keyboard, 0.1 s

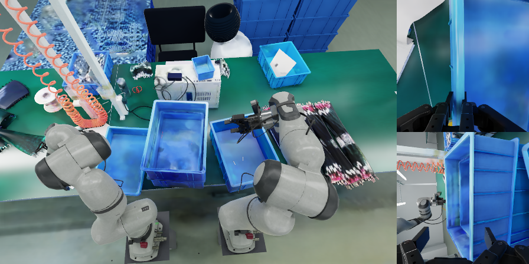R 136 928 547, -90 42 6, 42 91 -3, 88. L -607 1174 484, 32 95 -2, 95 -32 -5, 18. Camera 1347, -1 87 49, 100 1 0

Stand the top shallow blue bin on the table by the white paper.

L> d1 f8 w1 x18
